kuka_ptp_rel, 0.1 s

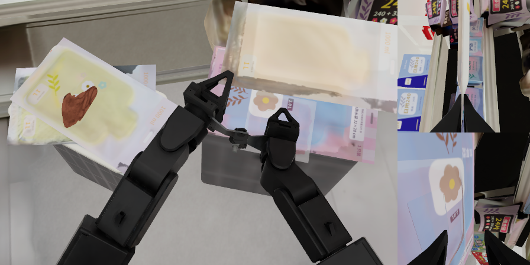R joints -22 12 36 -77 49 17 43, 551 -134 520, 89 -14 -43, 42 -10 90, 40. L joints 25 -8 -30 95 -68 -21 1, 543 -2 725, 83 -56 3, 1 -4 -100, 1. Camera 109 37 1542, 37 1 -93, 3 -100 0

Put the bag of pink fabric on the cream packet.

R: PTP_REL {A1 -0.04, A2 0.12, A3 0.04, A4 0.01, A5 -0.05, A6 0.01, A7 -0.17}
R: GRIP(41.1)
L: GRIP(0.0)
